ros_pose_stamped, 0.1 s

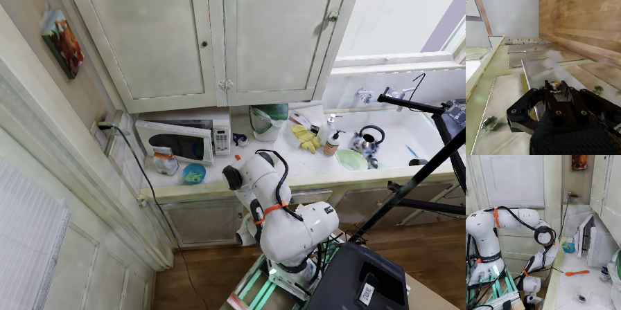R 85 -295 -288, -43 -84 -32, 21 25 -95, 35. Camera -25 336 1051, 41 -47 -78, -75 -66 0
pose: {position: {x: 0.0855, y: -0.2950, z: -0.2880}, orientation: {x: -0.220, y: -0.781, z: 0.573, w: 0.115}}
gripper: {position: 0.0346}

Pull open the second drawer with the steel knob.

pose: {position: {x: 0.0689, y: -0.2775, z: -0.2900}, orientation: {x: -0.237, y: -0.776, z: 0.571, w: 0.128}}
gripper: {position: 0.0000}
